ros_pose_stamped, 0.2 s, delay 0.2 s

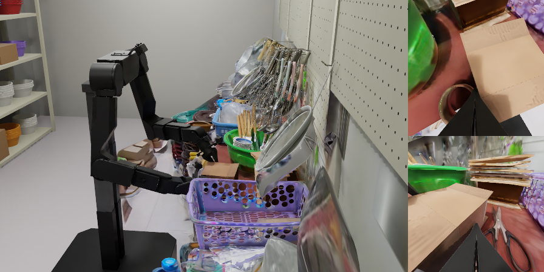R 447 -177 52, 90 43 -11, 43 -90 0, 0. L 442 -29 79, 57 -26 -78, -44 -90 -2, 0. Camera 579 -1761 853, -11 93 -34, 99 11 0
right_pose: {position: {x: 0.4472, y: -0.1775, z: 0.0519}, orientation: {x: -0.727, y: -0.164, z: -0.649, w: 0.149}}
right_gripper: {position: 0.0000}
left_pose: {position: {x: 0.4423, y: -0.0291, z: 0.0785}, orientation: {x: 0.917, y: -0.217, z: 0.327, w: 0.067}}
left_gripper: {position: 0.0000}

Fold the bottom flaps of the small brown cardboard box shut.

right_pose: {position: {x: 0.4440, y: -0.1905, z: 0.0524}, orientation: {x: -0.726, y: -0.172, z: -0.648, w: 0.153}}
left_pose: {position: {x: 0.4346, y: -0.0222, z: 0.0947}, orientation: {x: 0.911, y: -0.257, z: 0.311, w: 0.084}}
